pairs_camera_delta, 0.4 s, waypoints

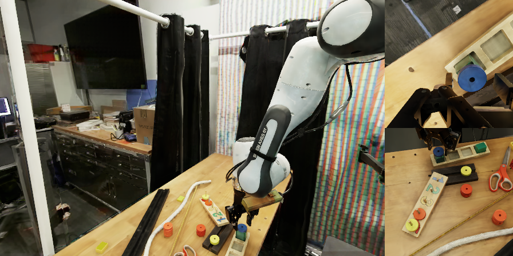R 189 369 705, 3 97 24, -93 11 -34, 52. Camera 597, -3 -97 -24

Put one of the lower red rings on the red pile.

position x=-18 y=-44 z=+21 rotation rx=-0.7 ry=+0.0 rz=+0.0 grip=+1
